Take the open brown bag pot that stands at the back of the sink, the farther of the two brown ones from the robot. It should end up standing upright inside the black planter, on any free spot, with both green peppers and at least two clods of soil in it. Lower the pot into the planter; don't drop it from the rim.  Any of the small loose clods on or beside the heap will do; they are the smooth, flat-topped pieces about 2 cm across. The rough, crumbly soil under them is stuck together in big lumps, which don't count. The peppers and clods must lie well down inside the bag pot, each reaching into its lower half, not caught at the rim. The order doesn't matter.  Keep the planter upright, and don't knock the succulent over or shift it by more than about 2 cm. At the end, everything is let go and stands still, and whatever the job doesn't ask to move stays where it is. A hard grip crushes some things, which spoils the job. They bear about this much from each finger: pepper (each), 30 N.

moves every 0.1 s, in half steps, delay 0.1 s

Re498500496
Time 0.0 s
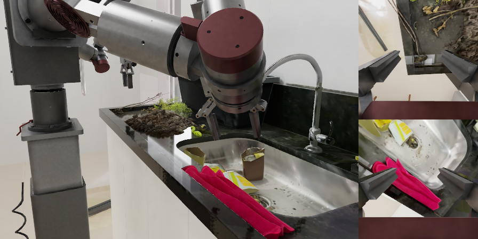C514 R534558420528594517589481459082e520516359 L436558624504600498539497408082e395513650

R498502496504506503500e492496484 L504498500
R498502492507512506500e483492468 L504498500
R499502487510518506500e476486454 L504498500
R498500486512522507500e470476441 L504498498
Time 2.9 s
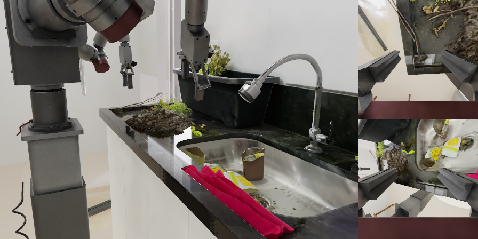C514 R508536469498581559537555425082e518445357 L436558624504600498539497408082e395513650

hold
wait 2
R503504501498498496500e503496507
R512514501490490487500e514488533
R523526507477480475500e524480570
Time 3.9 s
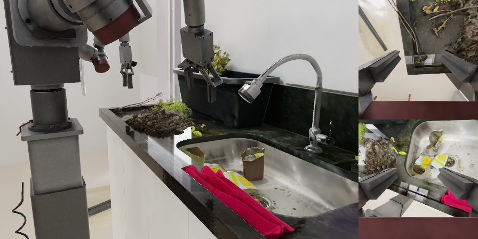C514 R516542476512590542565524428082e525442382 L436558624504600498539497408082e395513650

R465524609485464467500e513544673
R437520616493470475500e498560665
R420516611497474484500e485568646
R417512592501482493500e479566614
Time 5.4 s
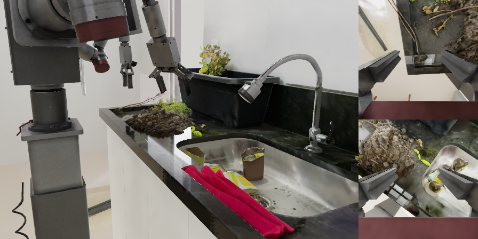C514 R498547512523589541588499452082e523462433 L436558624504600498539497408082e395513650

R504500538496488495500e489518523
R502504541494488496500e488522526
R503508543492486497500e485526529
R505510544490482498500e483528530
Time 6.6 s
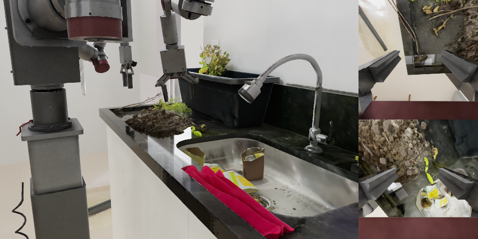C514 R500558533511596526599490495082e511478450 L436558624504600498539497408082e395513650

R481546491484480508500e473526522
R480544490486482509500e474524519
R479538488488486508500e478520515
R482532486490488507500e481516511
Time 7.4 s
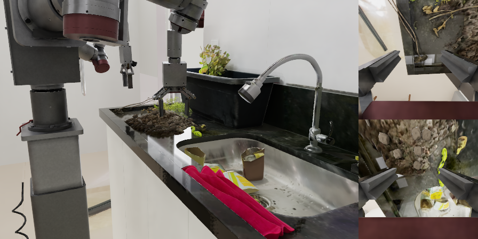C514 R494571529499599512599499516082e504485456 L436558624504600498539497408082e395513650

hold
hold
hold
R499512503500500500460
R498524505500500500460
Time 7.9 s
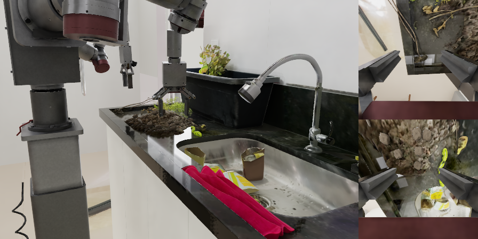C514 R494571529498599512599500516077e503486456 L436558624504600498539497408082e395513650

R497528508500500500463
R497528508500500500482
R496528506500500500495
R496526506
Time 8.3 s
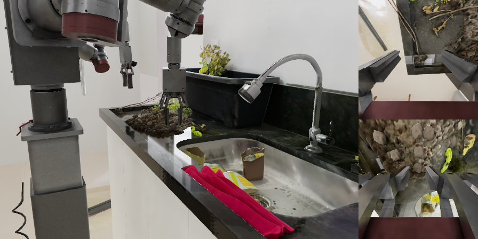C514 R494576531498599512599500516035e501488457 L436558624504600498539497408082e395513650

R497516504
R497510504
R499510503
R499506503500500500474
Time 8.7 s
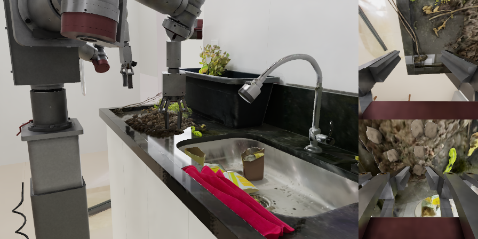C514 R493580532498599512599500516035e499489458 L436558624504600498539497408082e395513650

R498502501500500500474
R498500501502500499485
R500500500502500499494
R502500499500500500494
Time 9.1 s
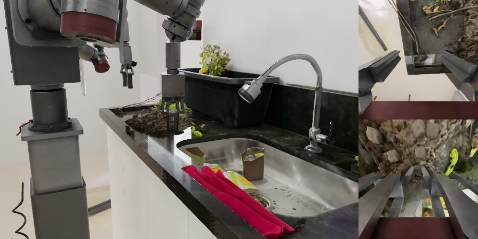C514 R493580532499599512599499517015e499490458 L436558624504600498539497408082e395513650

R503500501500500500494
R504488498
R504478498
R508474498
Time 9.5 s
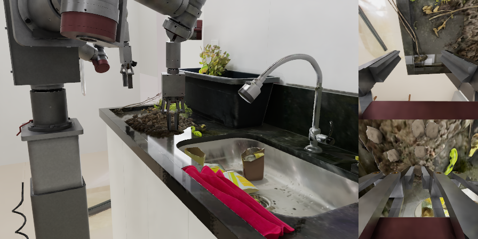C514 R493580532499599512599499517015e500489457 L436558624504600498539497408082e395513650

R507472497
R507470497
R510472498
R508472498
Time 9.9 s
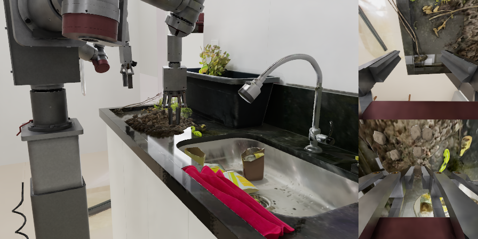C514 R495574531499599512599499517015e501487457 L436558624504600498539497408082e395513650

R506482499
R502494499
hold
hold
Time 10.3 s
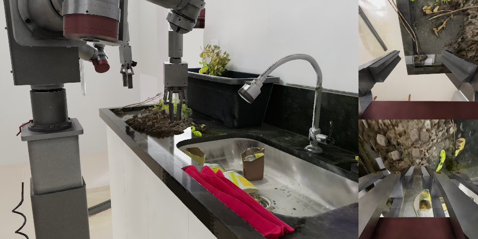C514 R496571531499599512599499517015e503485456 L436558624504600498539497408082e395513650

hold
R533504491498504496490e508500494
R616516465498510486490e540502472
R703528424495514476490e576504440
R757534379490518469490e593506416
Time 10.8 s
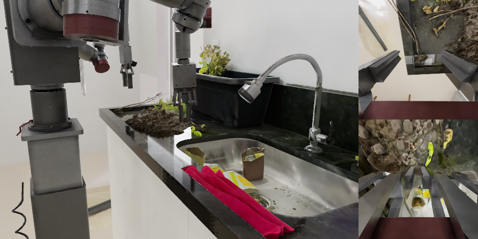C514 R511573526506599511599493513015e508485452 L436558624504600498539497408082e395513650

R754532349488520470490e590506405
R708524351488518475490e573504410
R634514390491512485490e544502439
R553504453495504494490e515500475
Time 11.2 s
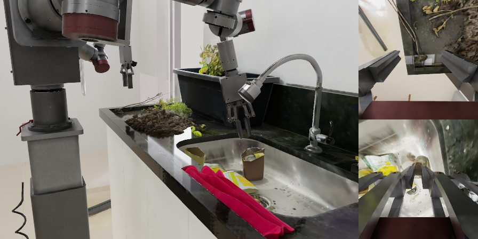C514 R558578498526596501596474502015e524486436 L436558624504600498539497408082e395513650

R511500490
hold
hold
hold
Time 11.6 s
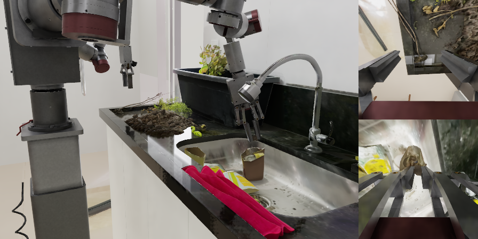C514 R562579495528596500596472501015e525486433 L436558624504600498539497408082e395513650

R500510509
R499518516
R496522520501502502490
R495518518
R496522506
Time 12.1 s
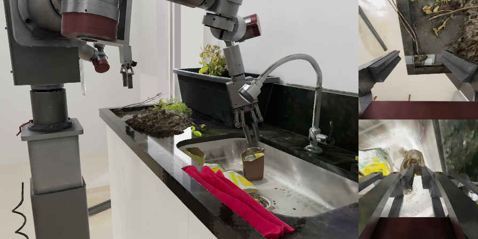C514 R562582498527596500596473501015e523487436 L436558624504600498539497408082e395513650

R497526499
R500530496
R501530497
R498530496
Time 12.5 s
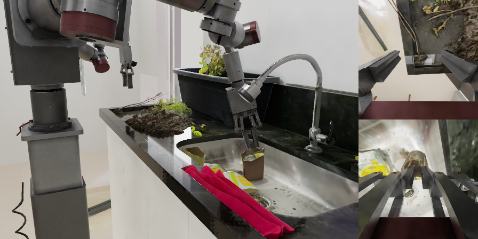C514 R561587498527596500596473501015e522490437 L436558624504600498539497408082e395513650

R498528496
R498528496
R498528496
R500530496
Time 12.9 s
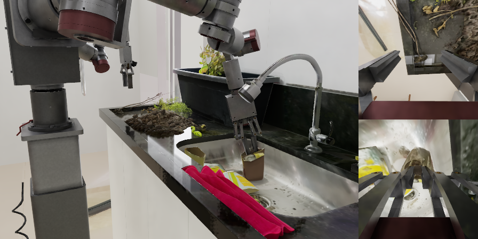C514 R561593497527596500596473500015e521493437 L436558624504600498539497408082e395513650

R500530496
R498528496
R498528496
R498522496
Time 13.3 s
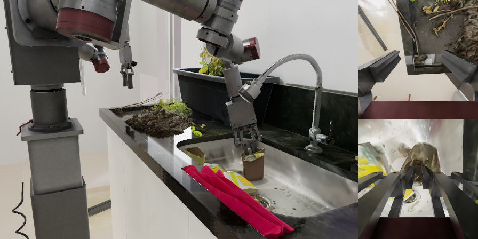C514 R561599497527596500596473500015e520496438 L436558624504600498539497408082e395513650

R498516496
R499508498500500500514
R500504500500500500507
hold
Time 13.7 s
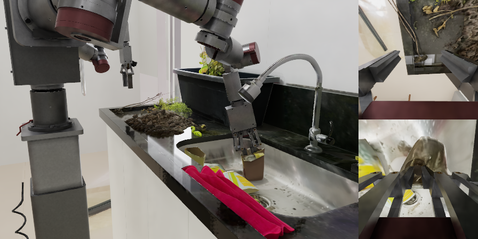C514 R561602496527596500596473500019e520498438 L436558624504600498539497408082e395513650

hold
hold
hold
R499488503
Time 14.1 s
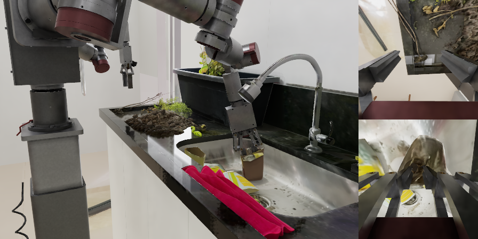C514 R561602496527596500596473500022e520497438 L436558624504600498539497408082e395513650

R499476503
R500470504
R502470504
R502470504
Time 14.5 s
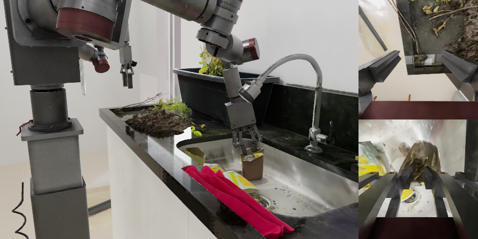C514 R561598497527596500596473501022e520496437 L436558624504600498539497408082e395513650

R502472504
R502472504
R502472504
R502470504
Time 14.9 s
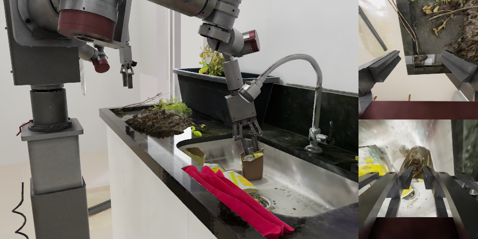C514 R561592497527596500596473501022e521493437 L436558624504600498539497408082e395513650

R502470504
R502470504
R502472504
R501472502500500500516
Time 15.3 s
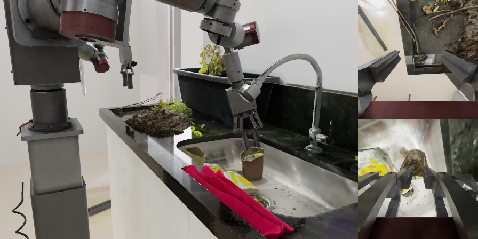C514 R561586498527596500596473501022e522490437 L436558624504600498539497408082e395513650

R500470500500500500516
R501470502500500500510
R503470501
R500470500
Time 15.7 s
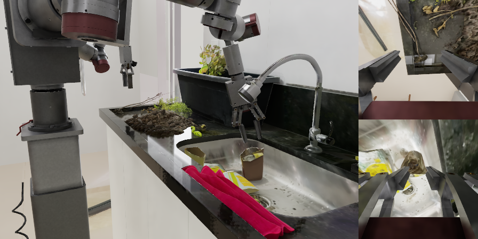C514 R561579498527596499596473501036e523486437 L436558624504600498539497408082e395513650

R502474499
R503486501
R501496502
hold
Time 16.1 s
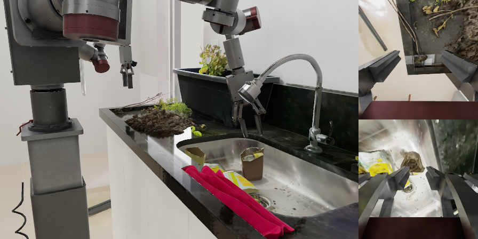C514 R561576498527596500596473501036e523484437 L436558624504600498539497408082e395513650

hold
R465500530504498503500e492502511
R372500604515492513500e465506543
R264494671525484526500e435512573
R196482681525480535500e414512585
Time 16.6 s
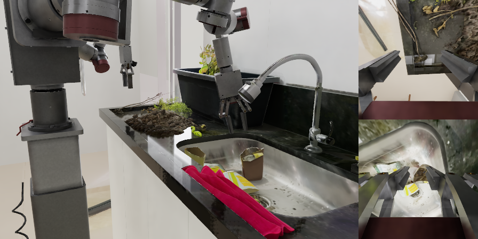C514 R544576512521598507598479502036e518485442 L436558624504600498539497408082e395513650

R311486600515486522500e442508551
R332484570511488519500e452506538
R346482557509492518500e452504534
R410488529505492511500e472502520
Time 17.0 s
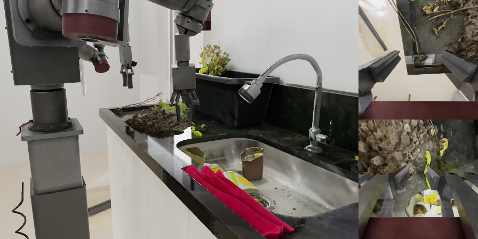C514 R495571537500598522599498511036e506487454 L436558624504600498539497408082e395513650

R480498505
hold
hold
hold
